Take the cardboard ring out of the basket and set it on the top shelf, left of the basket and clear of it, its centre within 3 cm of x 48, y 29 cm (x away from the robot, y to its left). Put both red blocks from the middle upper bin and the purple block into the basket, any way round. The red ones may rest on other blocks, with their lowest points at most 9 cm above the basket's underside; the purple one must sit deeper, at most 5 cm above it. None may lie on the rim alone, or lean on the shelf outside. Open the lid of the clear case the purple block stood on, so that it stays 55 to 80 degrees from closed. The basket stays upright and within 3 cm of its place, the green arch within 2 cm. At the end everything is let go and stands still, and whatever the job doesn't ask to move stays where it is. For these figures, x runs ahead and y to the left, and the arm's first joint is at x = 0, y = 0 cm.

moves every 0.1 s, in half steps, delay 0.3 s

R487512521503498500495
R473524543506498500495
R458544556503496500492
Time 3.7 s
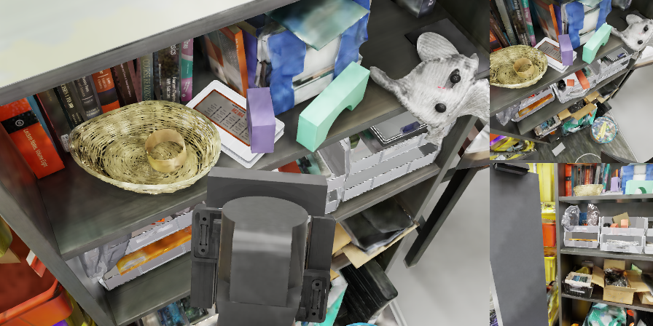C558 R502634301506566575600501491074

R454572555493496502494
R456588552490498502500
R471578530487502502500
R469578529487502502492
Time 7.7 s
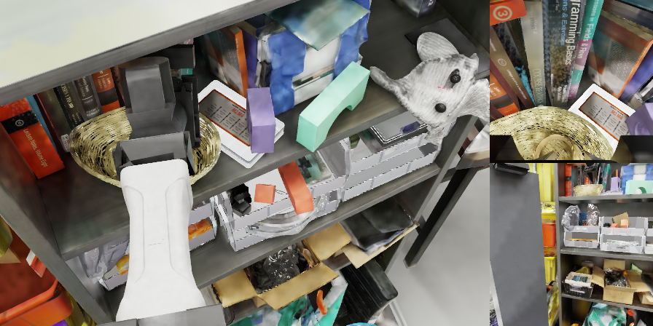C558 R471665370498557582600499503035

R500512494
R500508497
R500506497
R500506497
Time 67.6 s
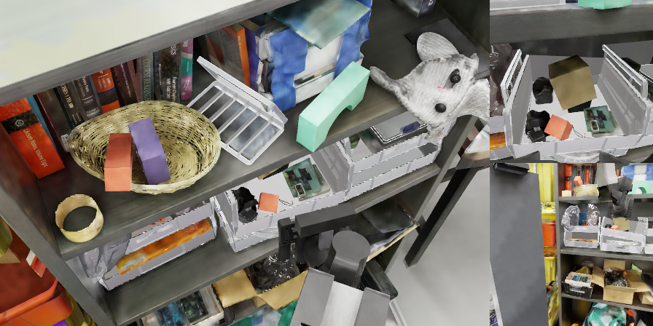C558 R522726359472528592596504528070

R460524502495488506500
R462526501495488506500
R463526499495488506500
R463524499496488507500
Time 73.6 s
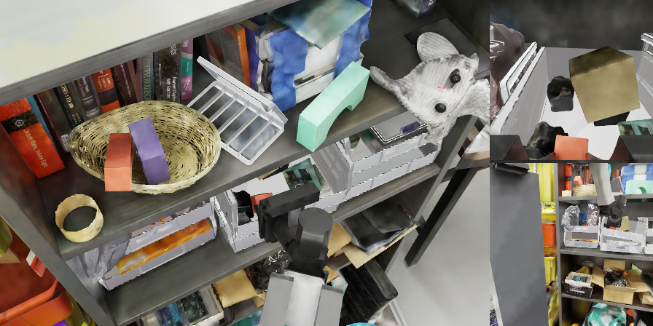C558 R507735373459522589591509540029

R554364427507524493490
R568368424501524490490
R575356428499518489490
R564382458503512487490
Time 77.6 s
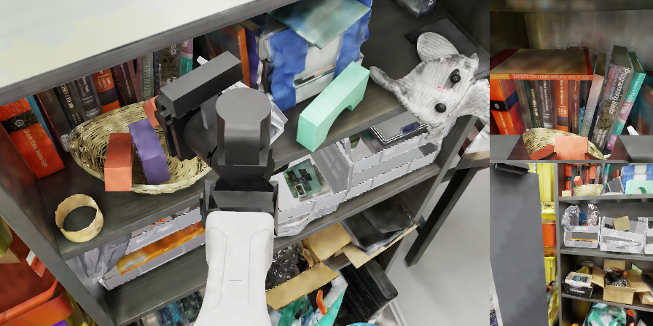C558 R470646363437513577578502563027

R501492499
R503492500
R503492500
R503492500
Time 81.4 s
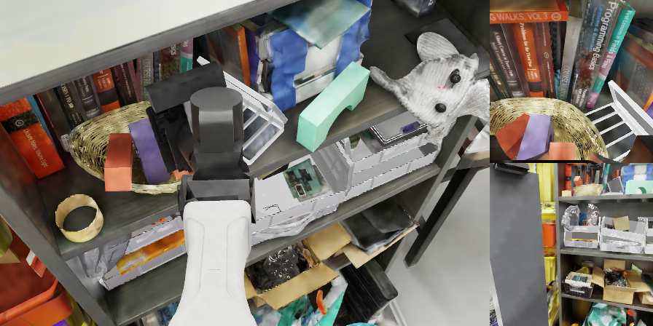C558 R475665364461542582590500543048

R500476500506500502500
R501450501513500506500
R505434494519500509500
R508416485522500511500
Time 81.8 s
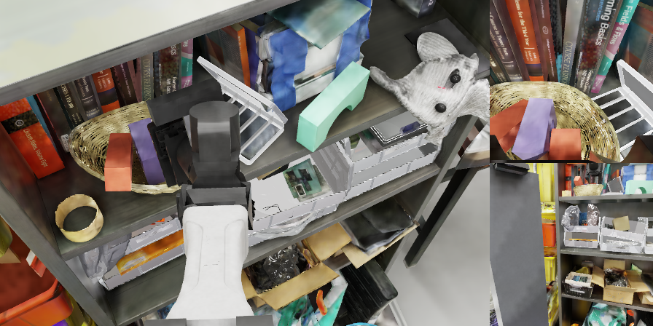C558 R474671363461546580590502543048

R521404465522504511500
R533394451522508511500
R549400439520512510513
R560414436516516509513
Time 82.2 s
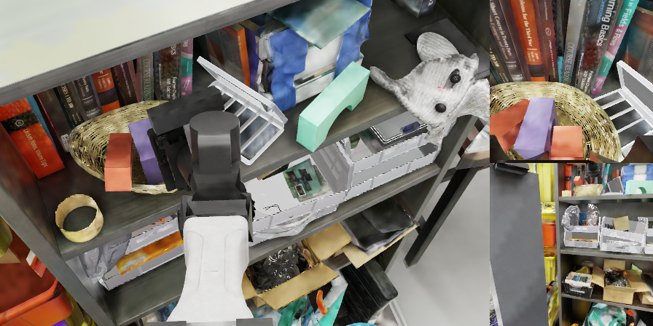C558 R474669360460540582590501543048

R560428436512516508505
R556436437512518508507
R552436444513518506509
R548438452512516505500
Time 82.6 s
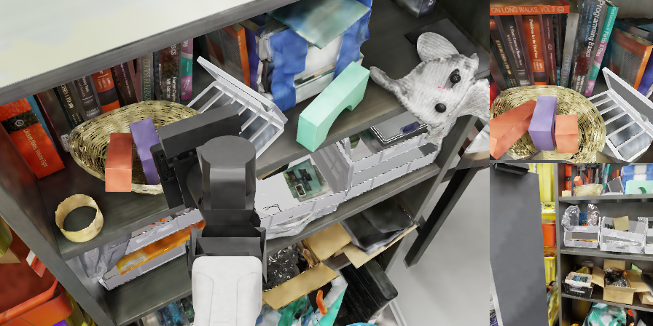C558 R480662349464535587593501538061

R543442461513514503500
R535446472513512503500
R531452477510510504505
R529454480510508504505
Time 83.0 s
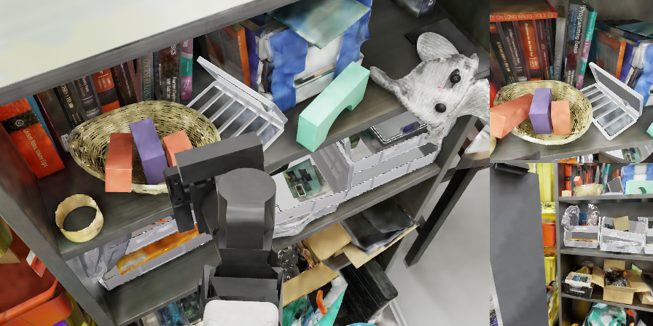C558 R486658341470532590595501532069

R527454481510508504500
R526454483510508504500
R523454483510508504500
R523454483510508504500
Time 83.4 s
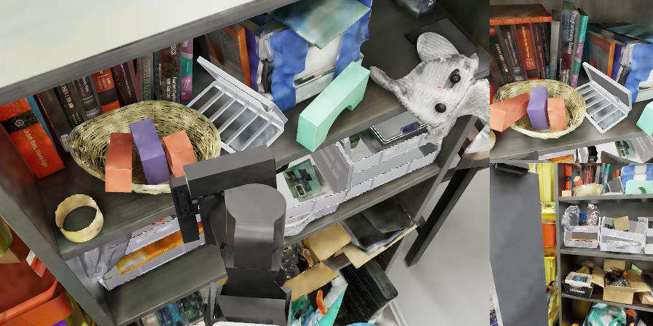C558 R489657337472531591596501529074

R525454484510508504500
R521454489510506504500
R519458493510506504500
R515460495509504502500
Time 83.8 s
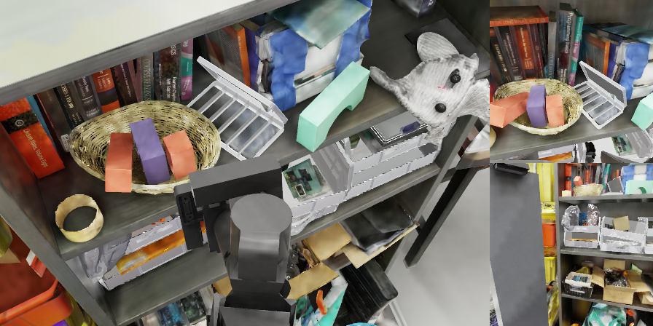C558 R490656335474531592596501527074

R514462496509504502500
R514462496509504502500
R514462496509504502500
R511468497509504502500
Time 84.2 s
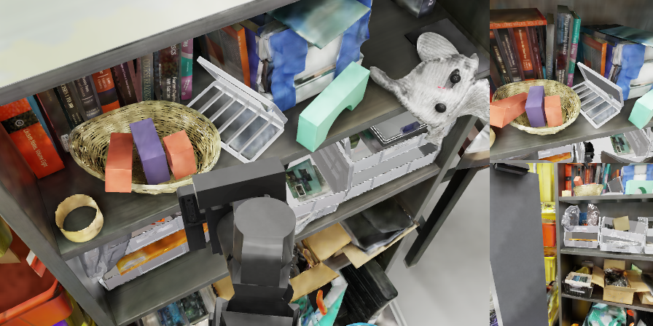C558 R491656334474530592596501526074

R504480498
R501496499
hold
hold
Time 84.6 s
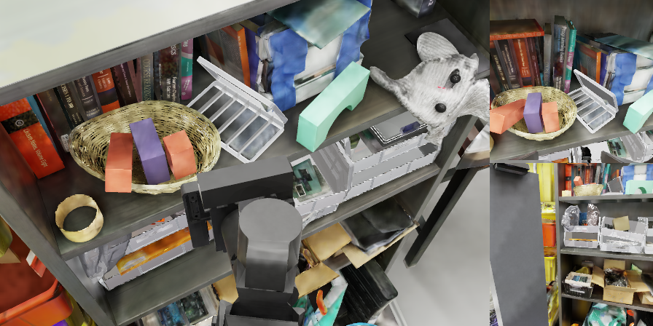C558 R493651334476526594597501525074

hold
hold
hold
hold
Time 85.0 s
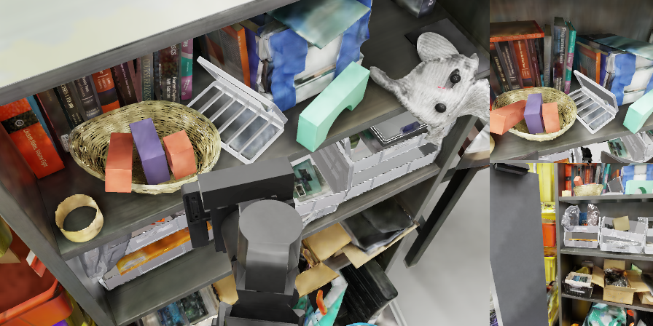C558 R493651334476526594597501524074

hold
hold
hold
hold
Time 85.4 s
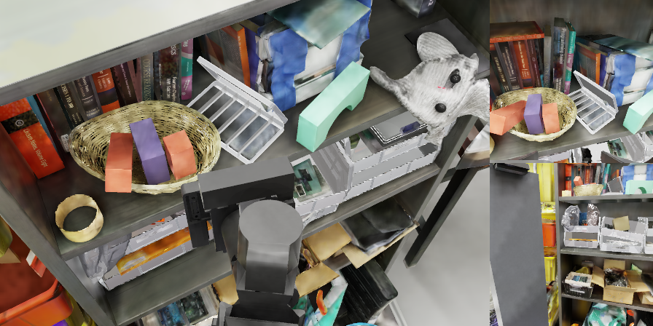C558 R493651334476526594597501524074

hold
hold
hold
hold
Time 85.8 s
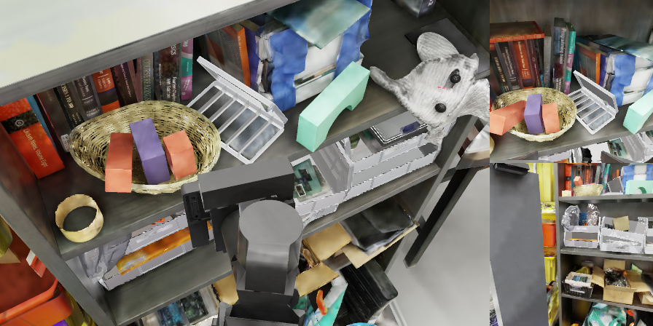C558 R493651334476526594597501524074

hold
hold
hold
hold
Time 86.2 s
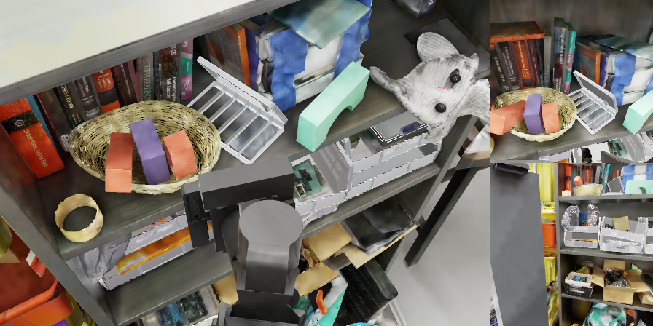C558 R493651334476526594597501524074

done
